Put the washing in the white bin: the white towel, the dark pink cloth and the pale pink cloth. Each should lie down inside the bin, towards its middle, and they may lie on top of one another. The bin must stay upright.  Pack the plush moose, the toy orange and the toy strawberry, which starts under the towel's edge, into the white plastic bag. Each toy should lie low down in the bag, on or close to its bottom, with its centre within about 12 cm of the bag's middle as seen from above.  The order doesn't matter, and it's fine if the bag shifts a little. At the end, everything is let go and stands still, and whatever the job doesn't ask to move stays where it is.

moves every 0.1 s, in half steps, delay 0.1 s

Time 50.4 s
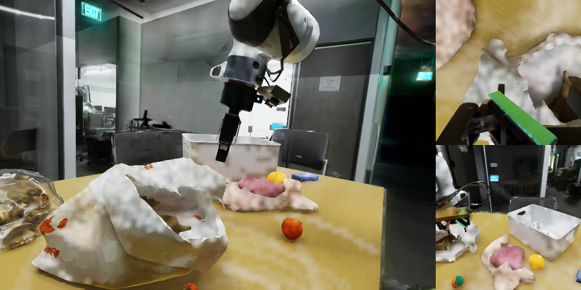C508 R502528384481598501491499400073e596428304

R573498582502524490500
R563500567502522490500
R565498568501524491500
R566498570501526491500e497496519
R574498580502530490500
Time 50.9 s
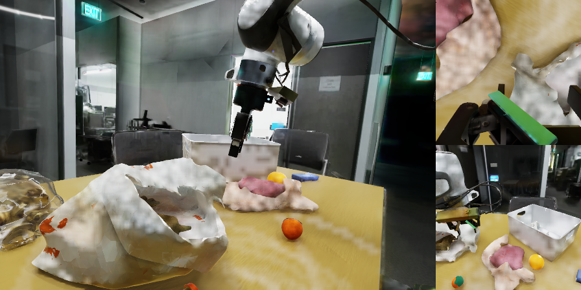C508 R511527397482598503480499402073e595428306

R563500567501526491500
R563502569501528491500
R564500571501530493500
R571500581503532492500
R561500568503526492500
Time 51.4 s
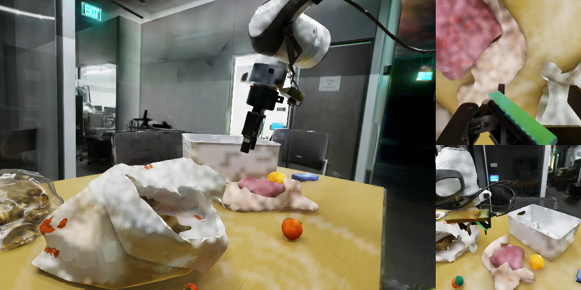C508 R520526409482598505466499406073e594427309

R562500570503528492500
R563502573503530492500
R570500584503532492500
R560502570503528492500
R559502575503528492500
